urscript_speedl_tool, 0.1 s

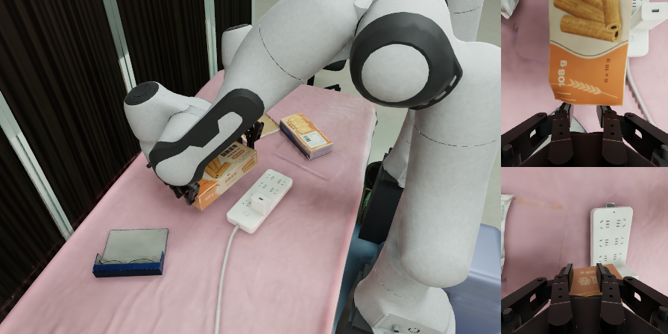R -17 680 796, 6 96 -28, 79 -22 -57, 32. L -170 675 596, 10 99 11, 80 -1 -60, 32. Camera 827, 0 69 72, 100 0 0

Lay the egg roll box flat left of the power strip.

speedl(in_tool([-0.065, 0.093, 0.038, -0.05, -0.07, -0.13]), a=5) # right
rq_move(159) # right
speedl(in_tool([-0.071, 0.124, -0.012, 0.00, -0.01, -0.13]), a=5) # left
rq_move(159) # left
